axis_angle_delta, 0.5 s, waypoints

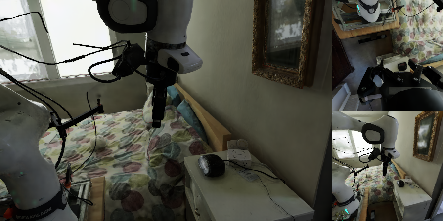R 350 -6 403, -10 32 -94, 25 92 29, 84. Camera 262 -519 602, 21 92 -33, 97 -24 -6

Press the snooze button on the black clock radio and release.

position: 14.4 5.2 -7.8; rotation: -0.99 -0.05 0.12 10.2; gripper: 8.5
